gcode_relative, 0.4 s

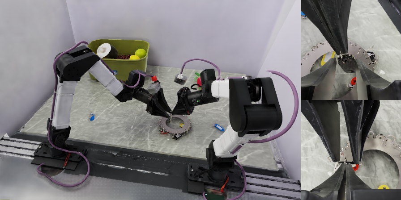R 214 -127 115, 12 87 -48, 96 -23 -18, 1. L 216 -104 103, -30 -94 -15, -94 32 -12, 25. Camera -452 -143 705, 77 14 -62, 17 -98 0

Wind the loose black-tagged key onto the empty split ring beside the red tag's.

T1 G91 G1 X0.0 Y0.0 Z0.0 A0.0 B0.0 C0.0 S0.0
T2 G91 G1 X0.2 Y-0.1 Z0.4 A0.3 B0.1 C0.0 S19.2
